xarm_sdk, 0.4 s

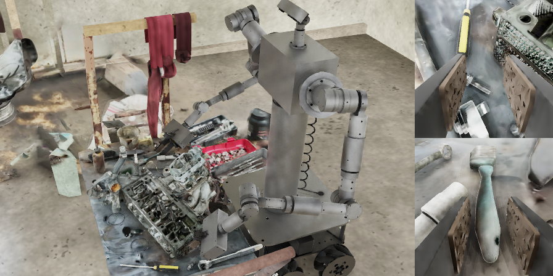R 459 -281 18, 82 26 -50, 29 -96 -1, 29. L 531 407 87, 53 -36 -77, -40 -90 14, 30. Camera 869 1469 1317, -29 -77 -56, -94 35 0
right.set_servo_cartesian([459.0, -281.4, 17.7, -179.3, -59.8, 16.4])
right.set_gripper_position(320)
left.set_servo_cartesian([531.3, 406.9, 87.5, 169.5, -38.8, -17.5])
left.set_gripper_position(323)

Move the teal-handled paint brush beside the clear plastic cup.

right.set_servo_cartesian([460.3, -280.8, 17.0, -179.4, -59.9, 16.6])
right.set_gripper_position(300)
left.set_servo_cartesian([425.2, 384.6, 102.6, 174.3, -31.1, -19.7])
left.set_gripper_position(311)
